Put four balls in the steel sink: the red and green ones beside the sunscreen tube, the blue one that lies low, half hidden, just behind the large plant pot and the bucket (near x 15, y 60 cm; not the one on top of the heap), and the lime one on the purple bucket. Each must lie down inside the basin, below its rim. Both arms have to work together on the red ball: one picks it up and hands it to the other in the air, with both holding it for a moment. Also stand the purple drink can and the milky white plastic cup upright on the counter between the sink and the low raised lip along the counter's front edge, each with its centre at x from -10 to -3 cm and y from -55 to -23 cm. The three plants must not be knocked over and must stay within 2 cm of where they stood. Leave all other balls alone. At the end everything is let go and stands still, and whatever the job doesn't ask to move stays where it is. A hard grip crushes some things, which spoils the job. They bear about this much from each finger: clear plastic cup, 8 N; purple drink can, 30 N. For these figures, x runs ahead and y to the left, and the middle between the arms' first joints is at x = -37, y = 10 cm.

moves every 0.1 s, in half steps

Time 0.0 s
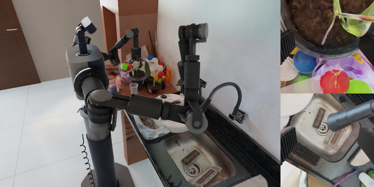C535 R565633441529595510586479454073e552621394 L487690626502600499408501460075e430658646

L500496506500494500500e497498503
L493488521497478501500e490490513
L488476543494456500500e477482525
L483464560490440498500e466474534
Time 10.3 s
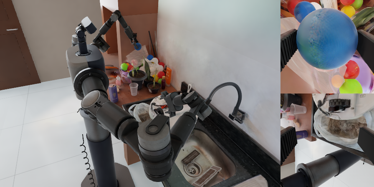C535 R531659456481568571535572440073e511603324 L491650662551586506489514402067e396636667

L537502464499512497500e523498497
L576502423496522494500e547496492
L606504382495532491500e571492486
L628502341493542491500e590488477
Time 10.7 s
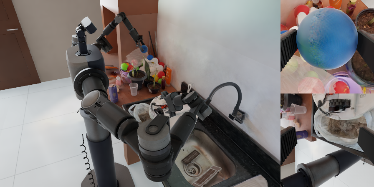C535 R531659456481568571535572440073e511603323 L509650643556583493471512405067e406635664

L636502301492548488500e606482469
L636500264491552485500e616476456
L623500233490556487500e626470442
L602500211490558487500e630464429
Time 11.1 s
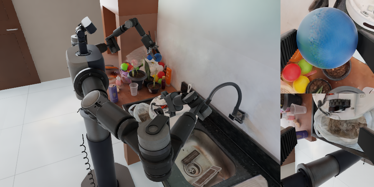C535 R531659456481568571535572440073e511603323 L536650593556575465438510422067e430630655

L578502196491558485500e627460415
L550508191491556485500e621458403
L523514193492552488500e613454391
L497522208494548489500e603452383
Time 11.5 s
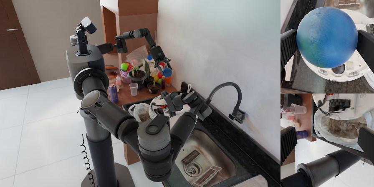C535 R531659456481568571535572440073e511603323 L546651529545566439414513450067e453622635

L478528228495544487500e588454379
L464534255497538488500e573458379
L454540283498534490500e560460382
L452540315499530491500e547466389
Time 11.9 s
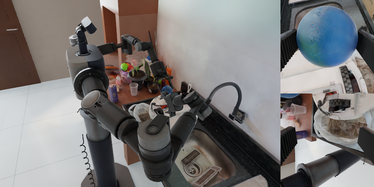C535 R531659456481568571535572440073e511603323 L539657481532559426405519474067e468614613

L454540351499524491500e534472404
L458534383499518491500e523478421
L469528420500512494500e514484441
L481518453502508496500e508490464
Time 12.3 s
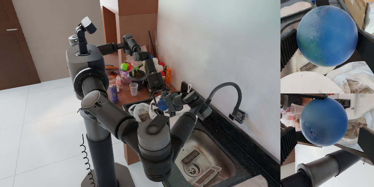C535 R531659456481568571535572440073e511603323 L532663459527557422404524485067e472610598

L493508482e503496484
L498500495
hold
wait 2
L505488489e501486487
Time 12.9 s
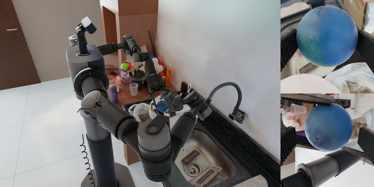C535 R531659456481568571535572440073e511603323 L531664457526558423404525486067e473608596

L511466470e502460464
L510460465e500452459
L505476478e499472476
L500494494
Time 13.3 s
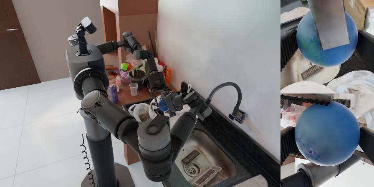C535 R531659456481568571535572440073e511603323 L533658453526557422404525486067e473602590

hold
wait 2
R500500500500500500495
R500502500500500500495
R500500500500500500495
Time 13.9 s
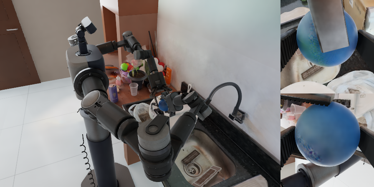C535 R531659456481568571535572440069e511603323 L533658453526558423404525486067e473602590

R500500500500500500492
R500500500500500500495
R500500500500500500492
R500500500500500500495
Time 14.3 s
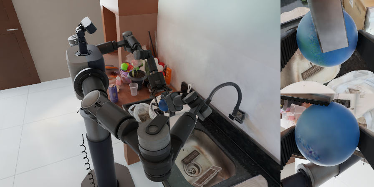C535 R531659456481568571535572440067e511603323 L533658453526558423404525486067e473602590

R500500500500500500495
R500500500500500500506
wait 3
L500500500500500500514
L500500500500500500507
